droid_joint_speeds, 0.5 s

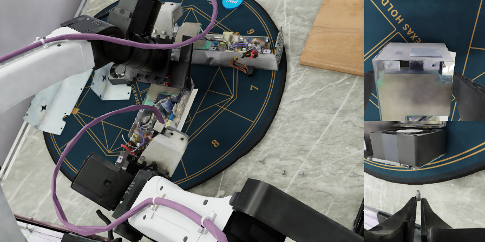R joints 70 108 70 -17 19 83, 177 131 57, 49 40 -77, -16 -83 -53, 5. L joints -25 118 90 -37 -8 -13, 427 123 53, 45 -7 -89, -17 -99 -1, 86. Camera 5 -206 701, 42 36 -83, 19 -93 -31

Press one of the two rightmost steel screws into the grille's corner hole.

[-0.02, -0.01, -0.01, 0.00, -0.01, -0.02, 1.00, 0.00, 0.00, 0.00, 0.00, 0.00, 0.00, 0.37]
